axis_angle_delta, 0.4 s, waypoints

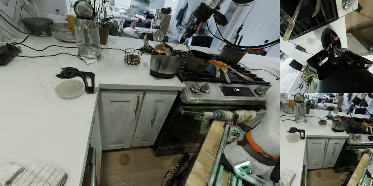R 525 -121 236, 33 6 -94, -46 88 -10, 20. Camera 262 558 379, 45 -64 -63, -73 -66 15

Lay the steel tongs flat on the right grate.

position: 4.1 2.7 -3.0; rotation: 0.33 -0.94 -0.04 1.5; gripper: 2.0
